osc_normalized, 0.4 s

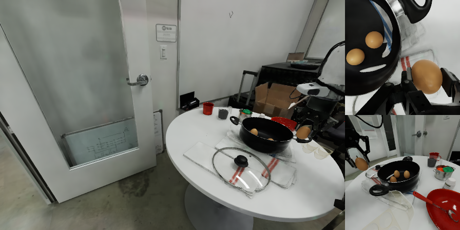R 404 -31 184, 3 -2 -100, -99 17 -3, 40. Camera 338 711 516, 72 -52 -46, -58 -81 1

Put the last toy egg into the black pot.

[0.288, -0.226, -0.009, 0.002, -0.002, -0.056, 1.00]
